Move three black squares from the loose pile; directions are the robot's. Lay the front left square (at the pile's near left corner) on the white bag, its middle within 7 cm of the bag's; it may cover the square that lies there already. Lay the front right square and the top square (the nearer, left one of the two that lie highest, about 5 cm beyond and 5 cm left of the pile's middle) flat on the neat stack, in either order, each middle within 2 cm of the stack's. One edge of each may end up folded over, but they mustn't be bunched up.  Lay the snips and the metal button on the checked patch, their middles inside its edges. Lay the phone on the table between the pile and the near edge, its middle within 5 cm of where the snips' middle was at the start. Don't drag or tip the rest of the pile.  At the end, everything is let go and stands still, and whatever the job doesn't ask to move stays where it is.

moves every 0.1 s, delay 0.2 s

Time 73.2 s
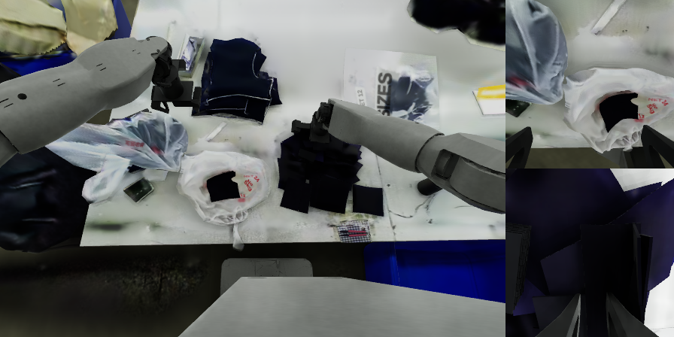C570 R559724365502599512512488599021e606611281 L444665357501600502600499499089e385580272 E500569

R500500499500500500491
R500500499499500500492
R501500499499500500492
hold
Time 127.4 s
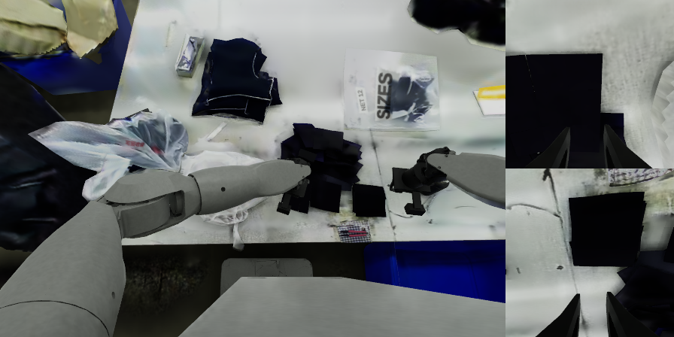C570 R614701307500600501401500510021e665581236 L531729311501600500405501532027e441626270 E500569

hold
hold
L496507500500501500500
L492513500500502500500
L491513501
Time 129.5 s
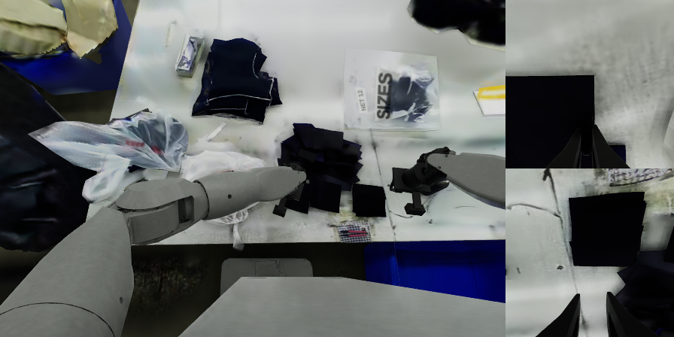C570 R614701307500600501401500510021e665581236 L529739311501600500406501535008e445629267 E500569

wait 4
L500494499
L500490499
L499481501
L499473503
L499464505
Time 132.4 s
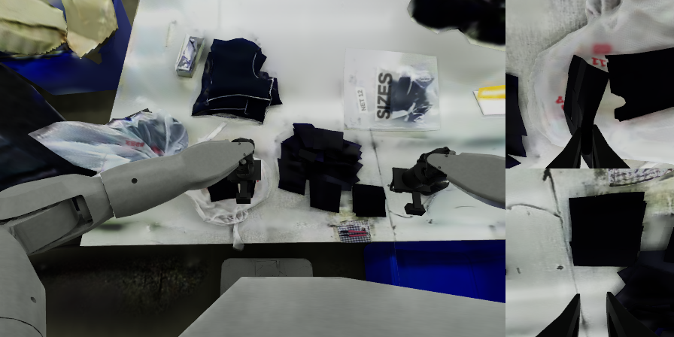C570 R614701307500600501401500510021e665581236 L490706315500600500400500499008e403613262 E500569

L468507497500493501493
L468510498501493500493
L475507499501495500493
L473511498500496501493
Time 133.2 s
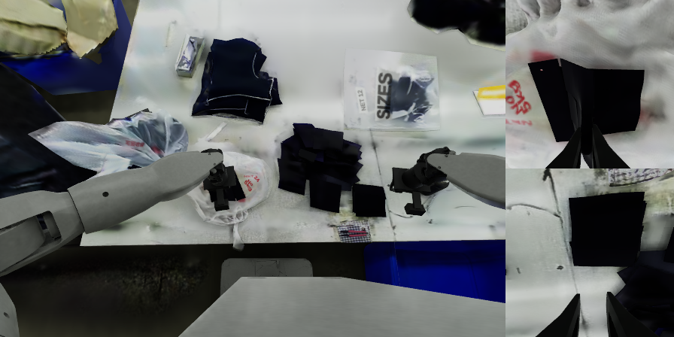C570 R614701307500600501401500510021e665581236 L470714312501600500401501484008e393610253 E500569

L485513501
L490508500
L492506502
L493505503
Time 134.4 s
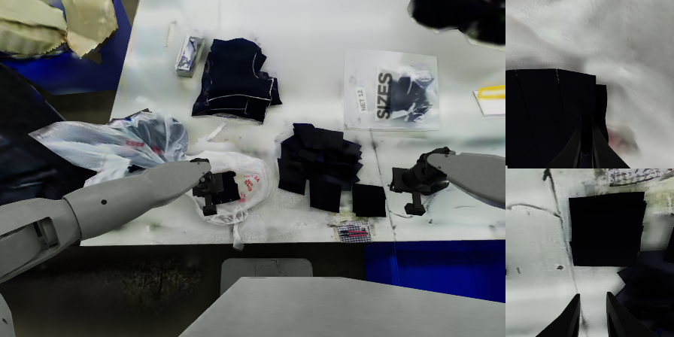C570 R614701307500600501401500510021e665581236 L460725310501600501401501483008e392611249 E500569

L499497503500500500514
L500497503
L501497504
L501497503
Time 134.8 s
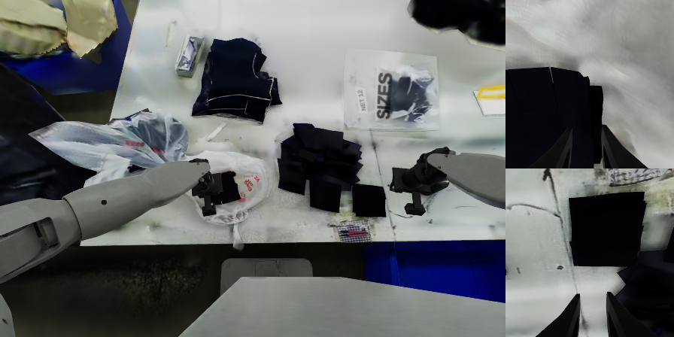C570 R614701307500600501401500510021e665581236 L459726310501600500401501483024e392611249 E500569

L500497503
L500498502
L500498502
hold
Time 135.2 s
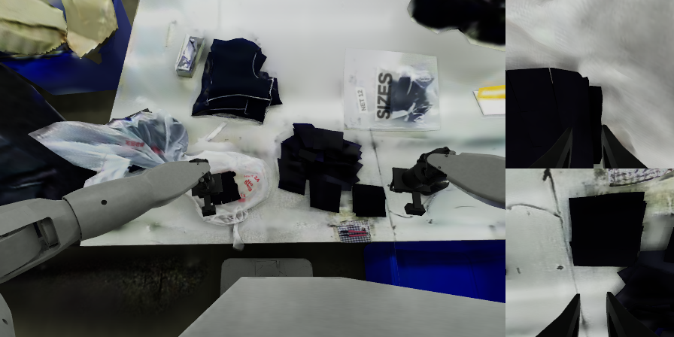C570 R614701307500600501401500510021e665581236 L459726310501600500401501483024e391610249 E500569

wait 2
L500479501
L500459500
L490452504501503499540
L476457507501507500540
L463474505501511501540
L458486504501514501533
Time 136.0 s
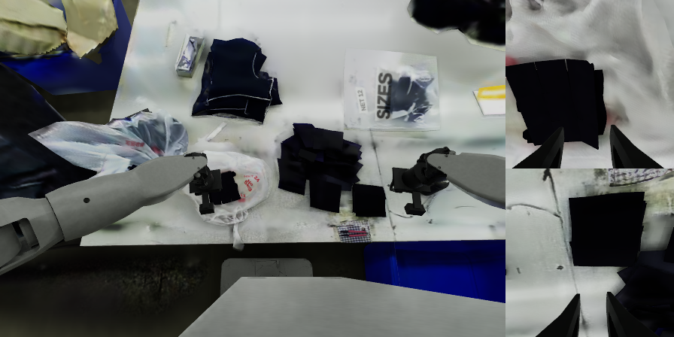C570 R614701307500600501401500510021e665581236 L459713310502600499401502487047e386605248 E500569

L465493502500512501521
L465495501500512501508
L464494503500513500500
L465494503500512501500
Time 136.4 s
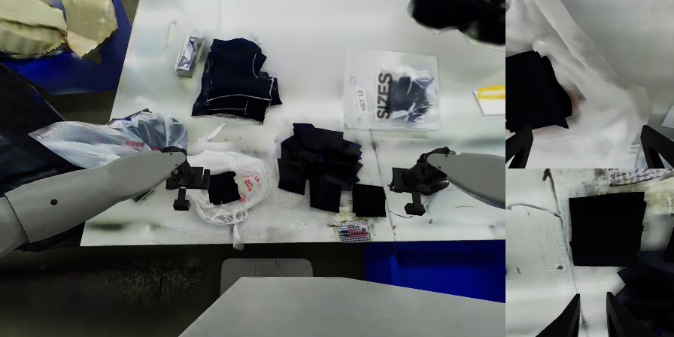C570 R614701307500600501401500510021e665581236 L445708311501600500400501505089e378596246 E500569

L460494505501512502500
L460494504501513501500
L464494503500511501500
L462493504500512501500e489478499
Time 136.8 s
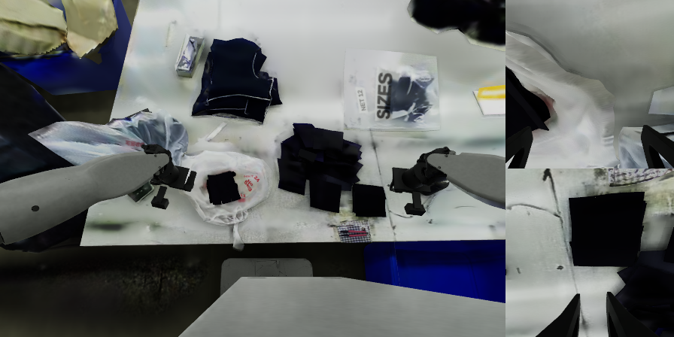C570 R614701307500600501401500510021e665581236 L433706312502600500403502525089e374590244 E500569

L462493504501514501500e489477499
L464491507501512501500
L461490510502511501500
L461492508501513501500
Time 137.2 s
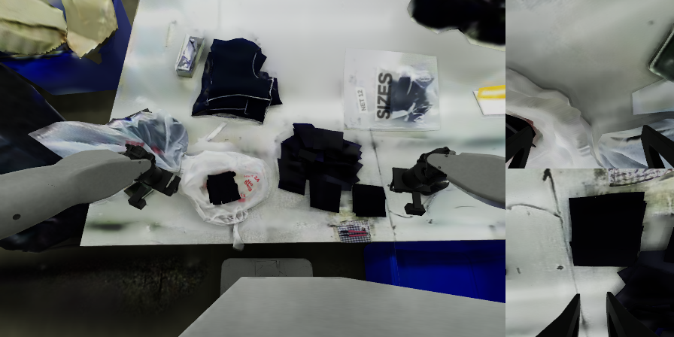C570 R614701307500600501401500510021e665581236 L420706311501600499410502543089e370584243 E500569

L464495504501512501500
L463495505501510501500
L463495506501511500500e495492491
L460495507501511500500e495493491
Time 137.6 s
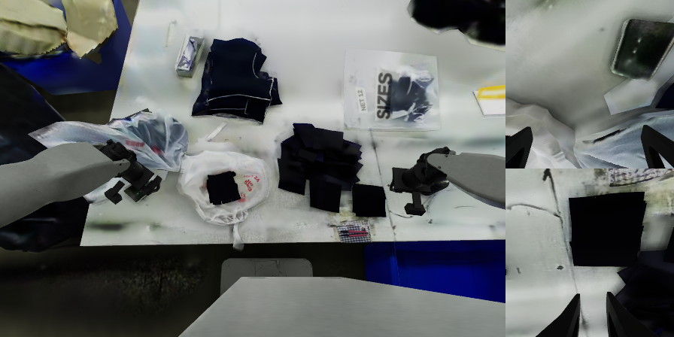C570 R614701307500600501401500510021e665581236 L407704312500600499419501558089e367578241 E500569

L471498502501507500500
L472502495499506501500
L474500500500508500500
L473498505501508500500
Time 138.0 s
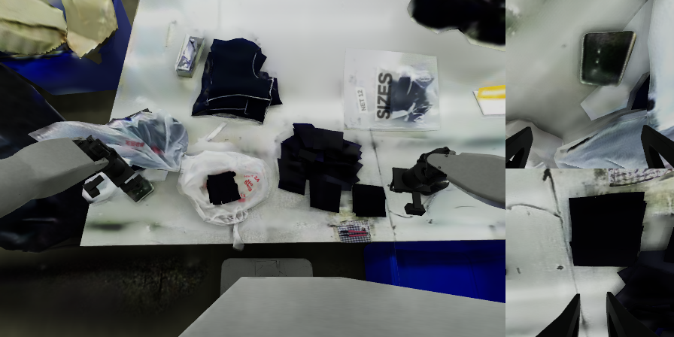C570 R614701307500600501401500510021e665581236 L393703314500600500427500568089e365575239 E500569

L477496506502506500500
L481496504501505500500
L487496503500504500500
L494498509
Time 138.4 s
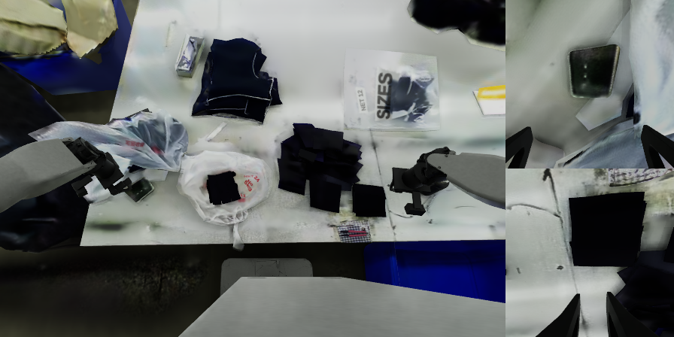C570 R614701307500600501401500510021e665581236 L385704313500600500435501576089e365574239 E500569

L500500511
L502506505
L503508501
L503509499
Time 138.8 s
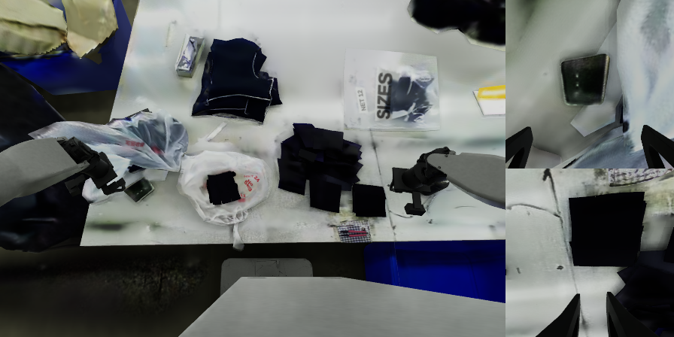C570 R614701307500600501401500510021e665581236 L381704315500600500436500577089e365572241 E500569

L502509499
L502506500
L502503500
L503501500
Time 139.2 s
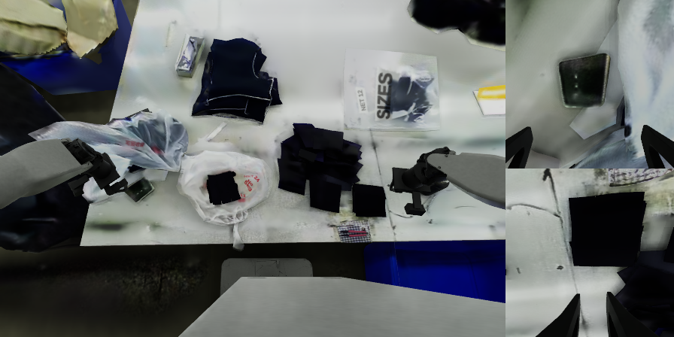C570 R614701307500600501401500510021e665581236 L381707315500600500436500577089e365573242 E500569

hold
hold
hold
hold
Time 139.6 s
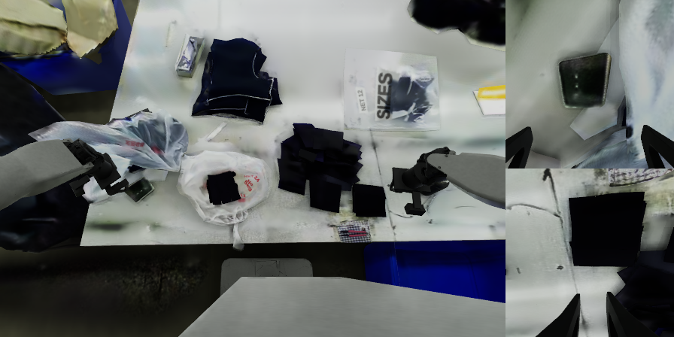C570 R614701307500600501401500510021e665581236 L382708315500600500437500577089e366574243 E500569

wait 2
L507510495500500500460
L515521490500500500460
L515533488499500500460
L510538492499500499460e513530502
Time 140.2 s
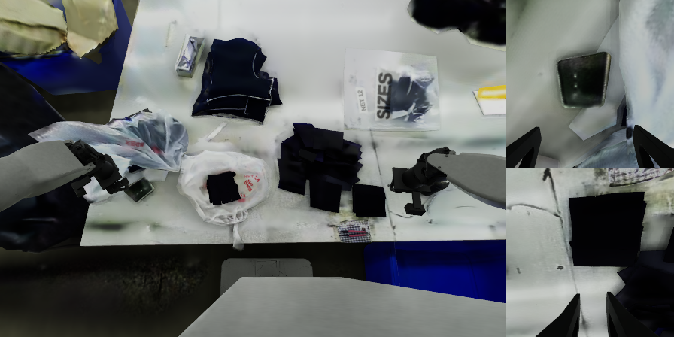C570 R614701307500600501401500510021e665581236 L382710315499600501436499577065e366575243 E500569

L504531497500501500474e512528500
L501532496500501500490e513527501
L498535490
L498531489
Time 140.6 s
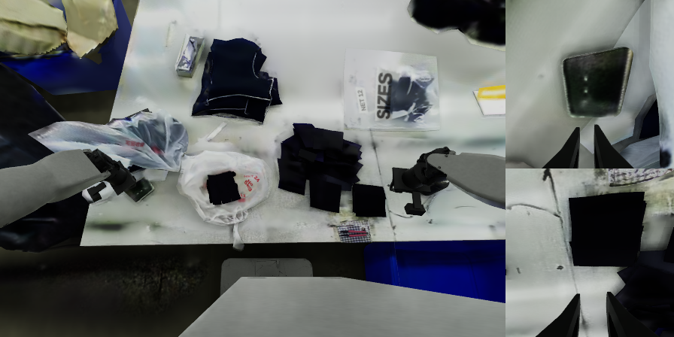C570 R614701307500600501401500510021e665581236 L387721315501600502436499577011e371584245 E500569

L503521497
L503514501
L502511502
L500509501
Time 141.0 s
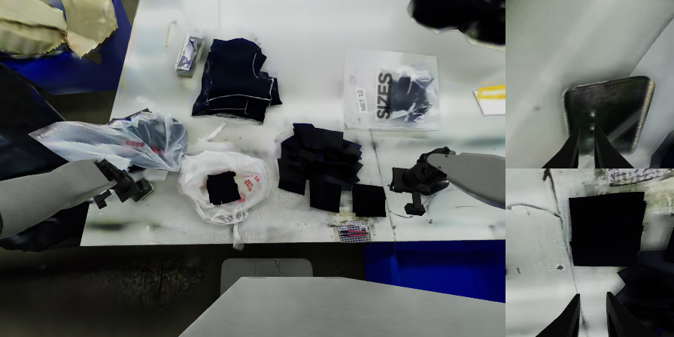C570 R614701307500600501401500510021e665581236 L386732311500600500437500577012e375591246 E500569

L500508498
L501507499
L501506499
L500505500
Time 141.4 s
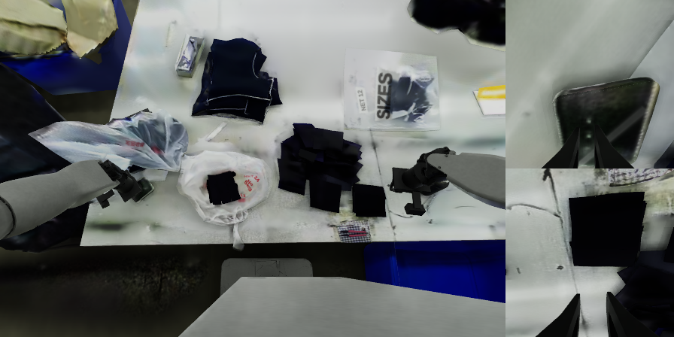C570 R614701307500600501401500510021e665581236 L386736312500600501437499577012e377593248 E500569

L500505499
L500503500
L501504500
L501503500
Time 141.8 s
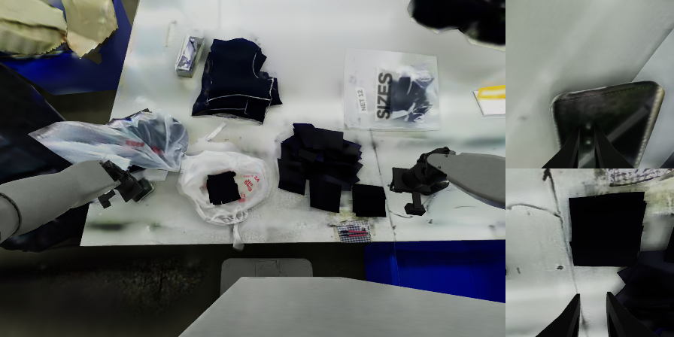C570 R614701307500600501401500510021e665581237 L386737312500600500436500577012e378595248 E500569

L501503500
L501503499
L501503499
L501503499
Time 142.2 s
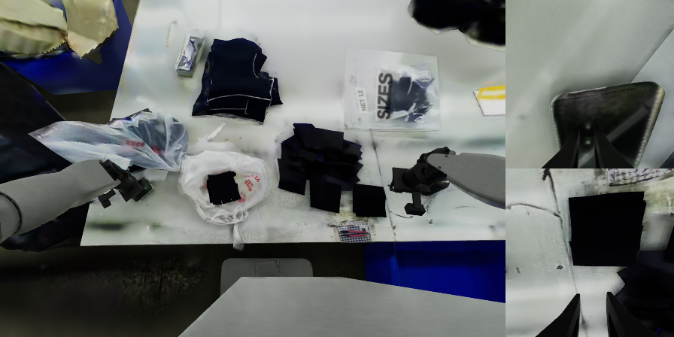C569 R608701312500600501401500511021e659581241 L380737319501600500436501577012e372595255 E500569

L501503499
L501503499
L501503499
L501503499
L501503499
L501503499
L501503499
L501503499
L503503497
L504503495
L506503492
L507503489
L507503489
L508503487
L510503485497500499500
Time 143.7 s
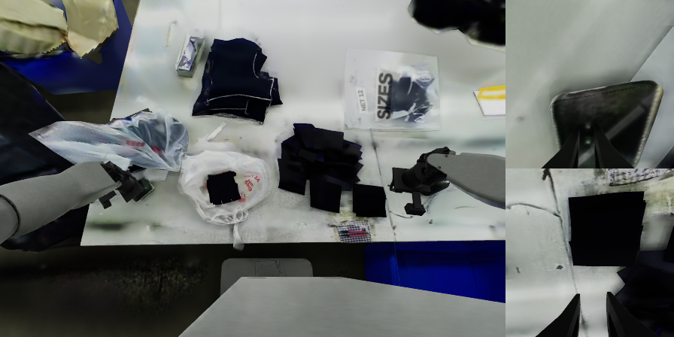C569 R608701312500600501401500511021e659581241 L380737319499600503436497577012e372595254 E500569

L511503484497500499500
L509503486
L508503486
L508503485
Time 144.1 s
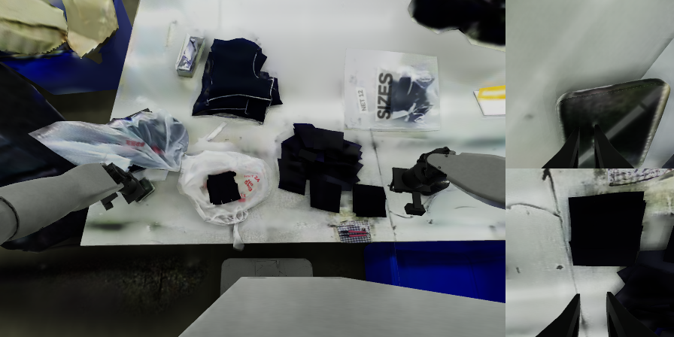C569 R608701312500600501401500511021e659581241 L382737318498600503437497577012e371594253 E500569

L508503485
L506503487
L504503488
L504503489
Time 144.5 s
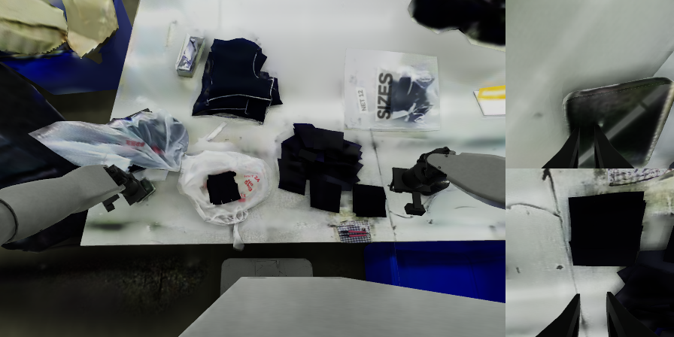C569 R608701312500600501401500511021e659581241 L384737316499600503437497577012e371594253 E500569

L504504489
L503503490
L503503491
L503503491
L503503491
L503503491
L503503491
L503503491
L503503491
L503503491
L503503491
L504504490
L504505489
L506505486
L509505484
L510505482
L511505481497500498500
L511505482497500498500
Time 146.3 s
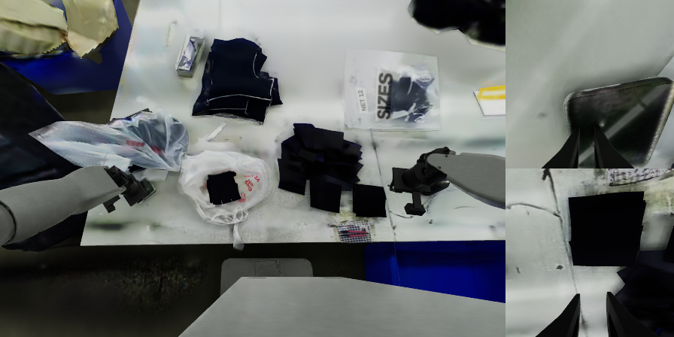C569 R608701312500600501401500511021e659581241 L385737315498600504436496577012e370594252 E500569

L511505482497501499500
L511505481
L510505482
L500500500500500500500 B500500500
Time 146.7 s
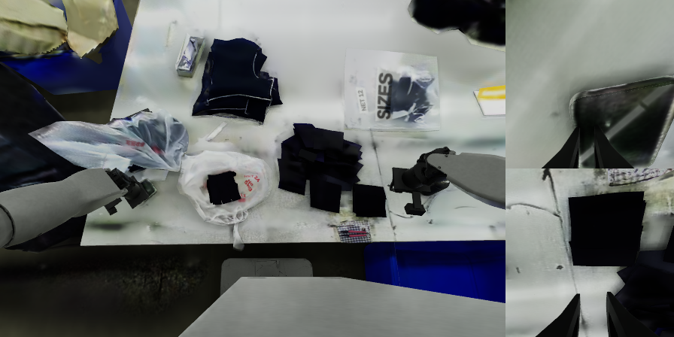C569 R608701312500600501401500511021e659581241 L386737313499600503436496577012e370594251 E500569

L500500500
hold
hold
hold
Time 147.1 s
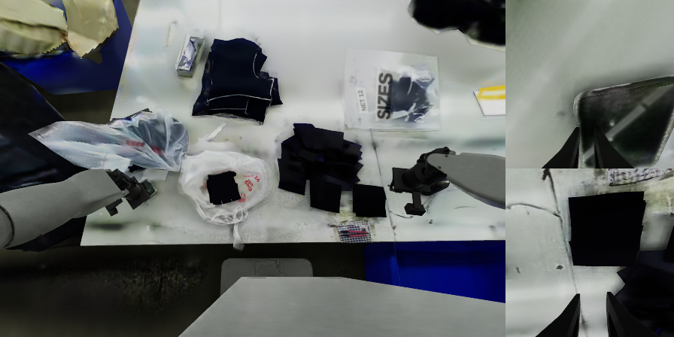C569 R608701312500600501401500511021e659581241 L387737313499600503436497577012e370594251 E500569

L499492501500500500540
L498483502500500501540
L495477510500500501540
L486473522501500502540
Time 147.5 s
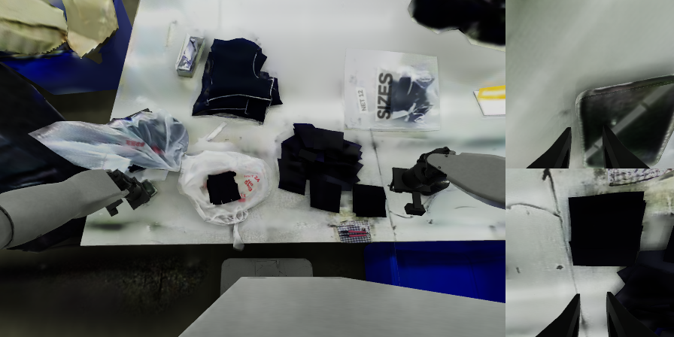C569 R608701312500600501401500511021e659581241 L389737312499600502436498577035e369593251 E500569

L483472530503499503533
L485472531503500503517
L491485521502500501505
L494495514
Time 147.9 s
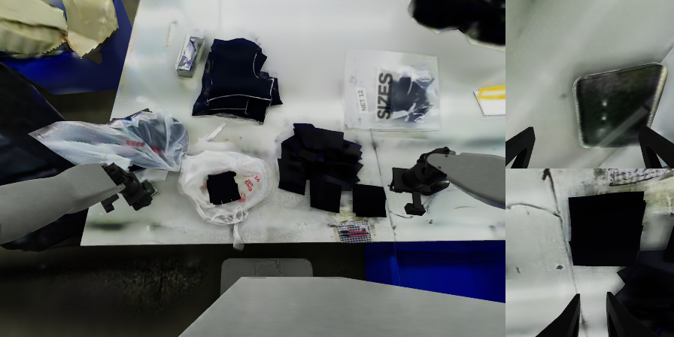C569 R608701312500600501401500511021e659581241 L387730315498600501436499577087e367590251 E500569

L496502508
L496504505
L499505506
L499504507
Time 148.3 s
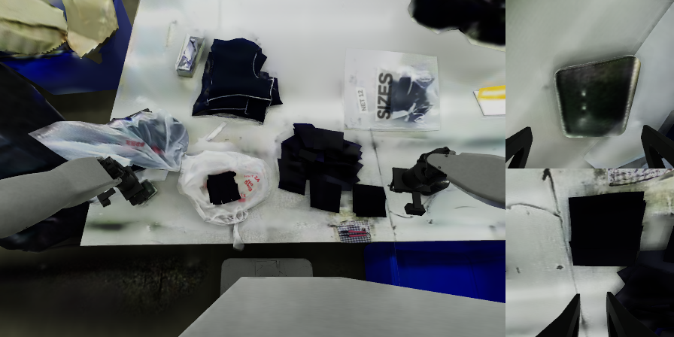C569 R608701312500600501401500511021e659581241 L385728318498600501436497577090e367589252 E500569

L498501507
L498498507
L497496507
L497496507
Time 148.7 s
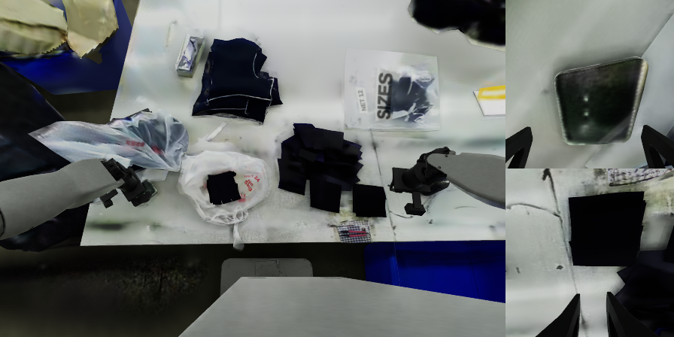C569 R608701312500600501401500511021e659581241 L385731318498600501436498577090e369591252 E500569

L498496506
L498497504
L498497503
L499498503
L499498502
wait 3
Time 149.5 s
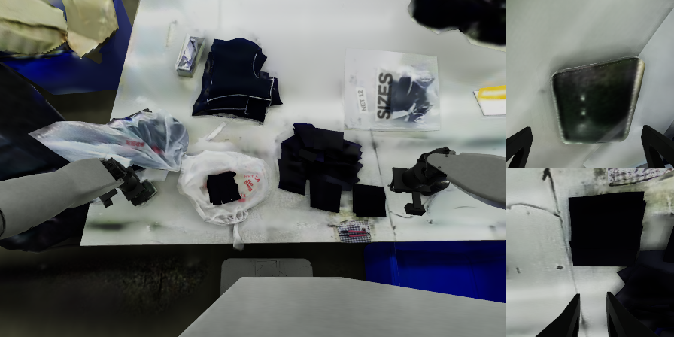C569 R608701312500600501401500511021e659581241 L385731318498600502436497577090e369591253 E500569

L499504504
L498508508
L500512506
L506513501
L505511498
L503510496
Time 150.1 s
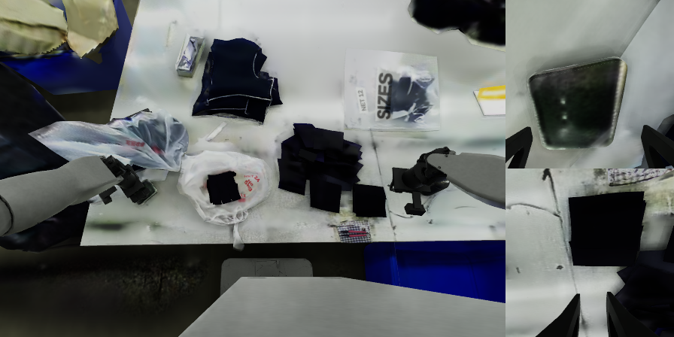C569 R608701312500600501401500511021e659581241 L383733322497600503436495577090e371593255 E500569

L501509496
L501508497
L502508496
L503508496
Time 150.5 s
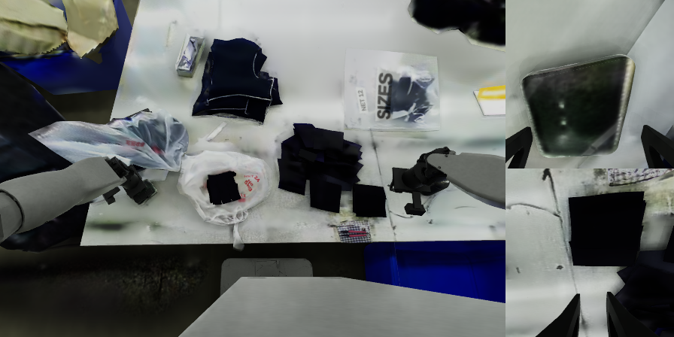C569 R608701312500600501401500511021e659581241 L383736322497600503436496577090e373595256 E500569

L503507496
L503507496
L503507496500501501475
L504506496501501501475
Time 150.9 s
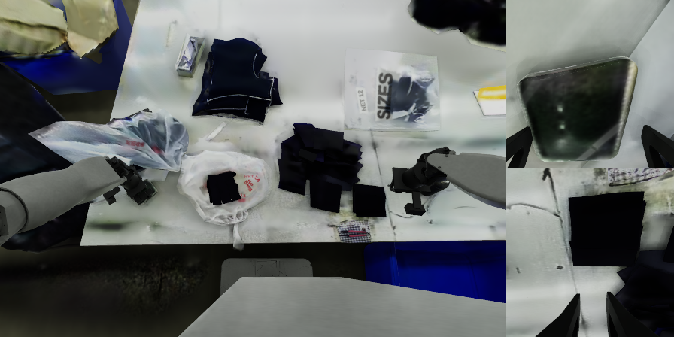C569 R608701312500600501401500511021e659581241 L383737322498600502435497576090e374596256 E500569

L502506497502501502487
L496505494502501503500
L497503495
L500504495
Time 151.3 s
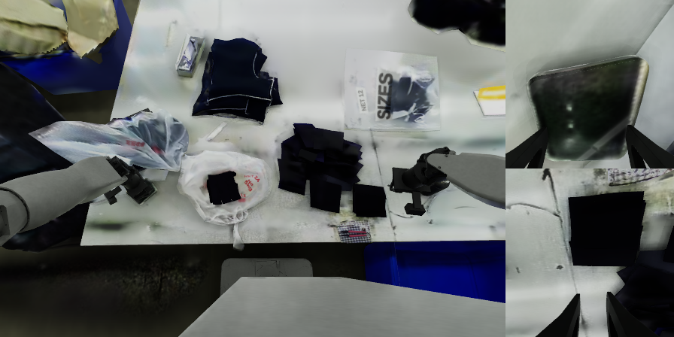C569 R608701312500600501401500511021e659581241 L384737322499600502435498576065e374596256 E500569

L500504496
L500504495
L500504495
L500504495
L500504495
L500504495
L500504496
L500504495
L500504495
L500504495
L500504495
L500504496
L500504495
L500504495
L500504495
L500497495
L500490495
L500480495499501501525
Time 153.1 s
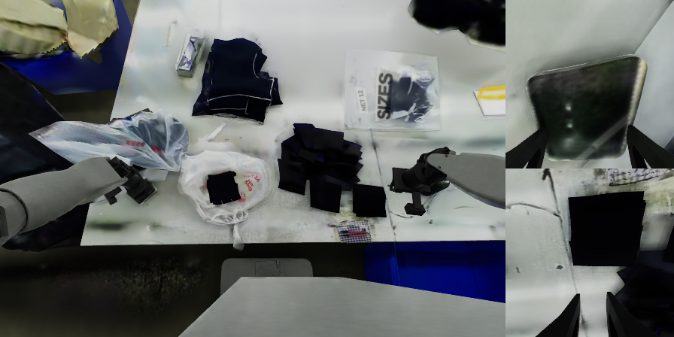C569 R608701312500600501401500511021e659581241 L384737322498600503435497576065e373596256 E500569

L498472494499500501525
L496483499500499500514
L496499500
L497509499
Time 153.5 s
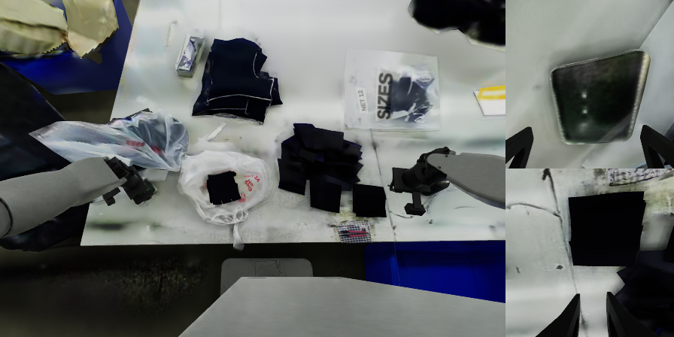C569 R608701312500600501401500511021e659581241 L386731320498600502437497577089e370592254 E500569

L505511497
L506508496
L504508497
L501508498
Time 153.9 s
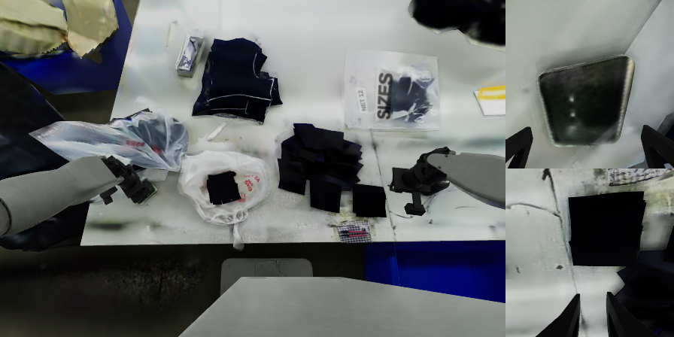C569 R608701312500600501401500511021e659581241 L384732321497600503436496577089e370592254 E500569

L500509497
L503506496
L503503496
L502501497
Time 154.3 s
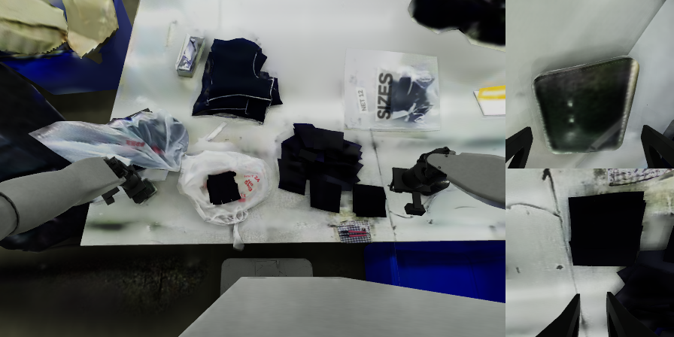C569 R608701312500600501401500511021e659581241 L384735322497600503436496577089e371594255 E500569

L501501497
L501501497
L501501497
L501501498
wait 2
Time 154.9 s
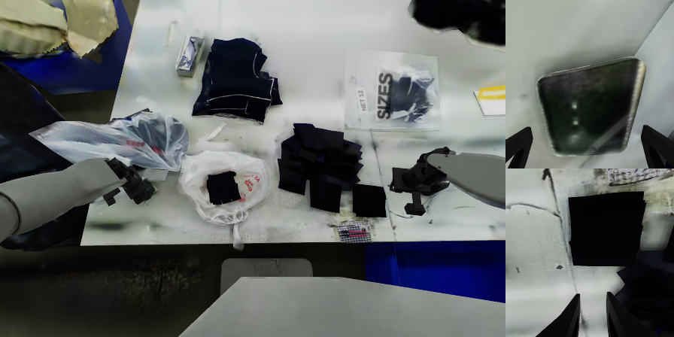C569 R608701312500600501401500511021e659581241 L384735321497600503436496577089e372594255 E500569

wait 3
L500502500
L500504500
L501505499
L501505499
L500504500
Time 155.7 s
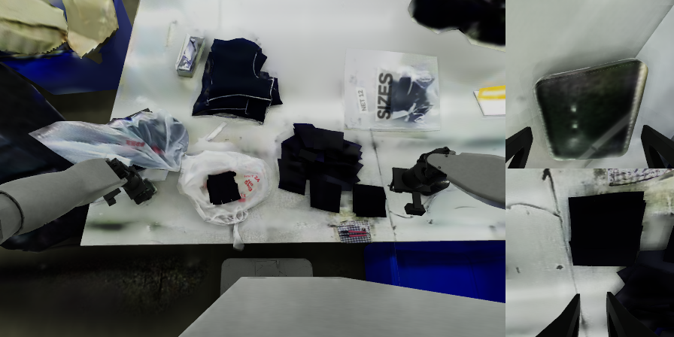C569 R608701312500600501401500511021e659581241 L384736321497600503436496577089e372595255 E500569

L500504500
hold
hold
hold
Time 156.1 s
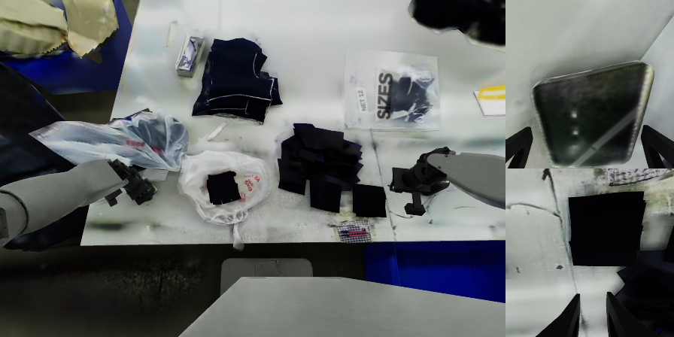C569 R608701312500600501401500511021e659581241 L385738321497600503436496577089e374596256 E500569

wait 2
L499501500
L499502500
L500502500
hold
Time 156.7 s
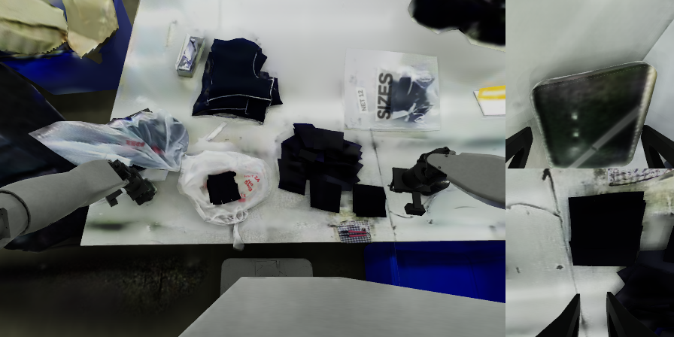C569 R608701312500600501401500511021e659581241 L384739321497600503436496577089e374597256 E500569

L501500500500501500476
L500499500500501500476
L500499500500500500486
L500499500500500500486
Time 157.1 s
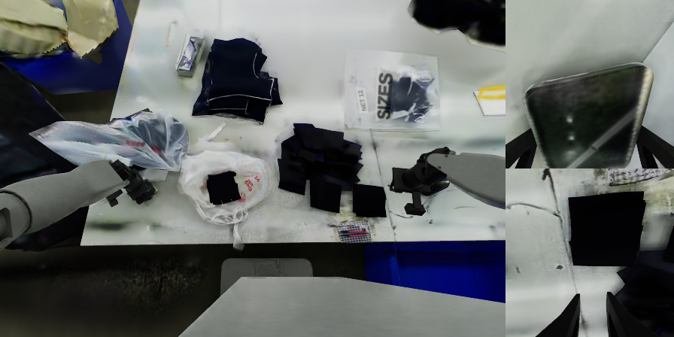C569 R608701312500600501401500511021e659581241 L384739321497600503436496577080e374597256 E500569

L500499500500500500486
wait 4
L501490498
L503481497
L504469495
L499459498
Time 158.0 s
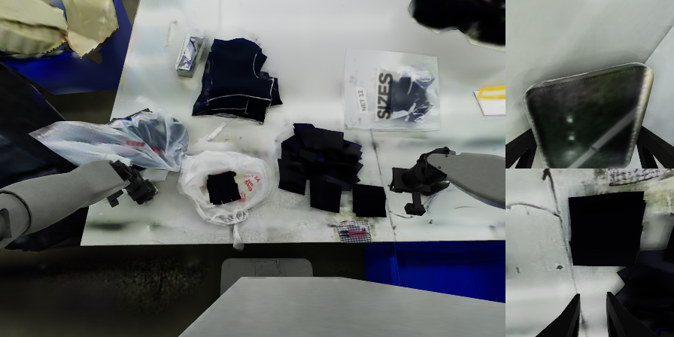C569 R608701312500600501401500511021e659581241 L386738320498600502437497577080e373596255 E500569

L499452500501498501490
L503449501501496501490
L508448503501495501490
L512448502501495500490
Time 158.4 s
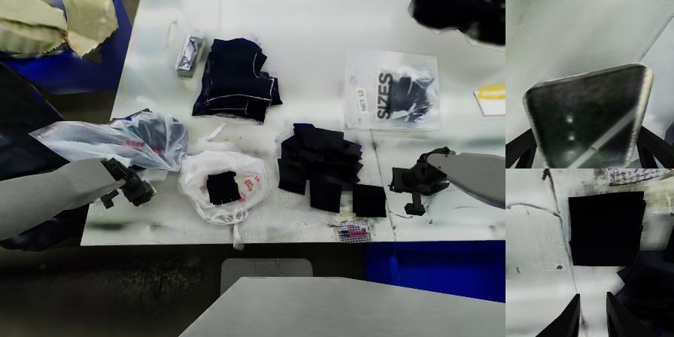C569 R608701312500600501401500511021e659581241 L389725316498600501436498577080e366587250 E500569

L522455500501494500490
L532462497501492500490
L538478494500492499490
L541490493500494499490
